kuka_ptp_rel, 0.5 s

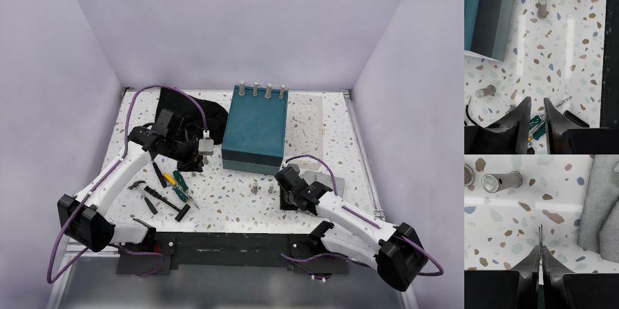R joints 41 55 29 -40 10 37, 146 -187 47, 41 13 -90, 6 -99 -12, 3. L joints -26 75 70 -59 39 52, 217 106 203, 3 -72 -70, -100 -5 1, 13. Camera -184 -15 979, 50 2 -87, 2 -100 -1

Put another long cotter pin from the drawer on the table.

R: PTP_REL {A1 2.63, A2 1.86, A3 -2.88, A4 4.21, A5 1.38, A6 2.29}
R: GRIP(0.0)
L: GRIP(13.0)
